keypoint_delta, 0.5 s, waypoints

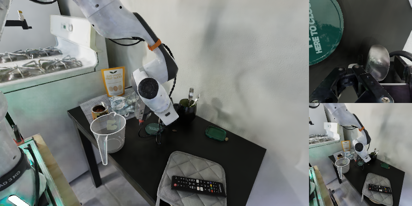R 96 473 631, 32 76 57, 21 -64 73, 55. Camera 513, 2 53 85, 100 -3 0

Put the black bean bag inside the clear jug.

R498500499501497503499503496
